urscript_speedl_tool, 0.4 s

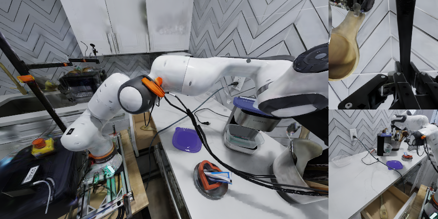R 577 214 195, 85 53 -5, 8 -4 100, 15. Camera 515, -1 57 82, 100 2 0

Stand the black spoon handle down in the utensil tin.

speedl(in_tool([0.027, 0.001, 0.014, 0.00, 0.00, 0.00]), a=5)
rq_move(253)
